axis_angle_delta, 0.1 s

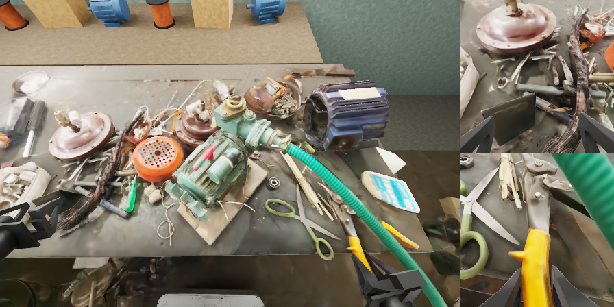R 332 -421 27, 87 15 -47, 20 -98 6, 26. L 430 338 122, 84 8 -53, 10 -100 1, 76. Camera 321 -110 556, 50 2 -87, 1 -100 -1

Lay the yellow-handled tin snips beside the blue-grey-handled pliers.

right position: 0.9 3.9 2.0; rotation: 0.01 -0.21 0.98 9.4; gripper: 0.0
left position: -0.7 5.1 -0.3; rotation: -0.12 0.90 0.42 7.1; gripper: 6.8
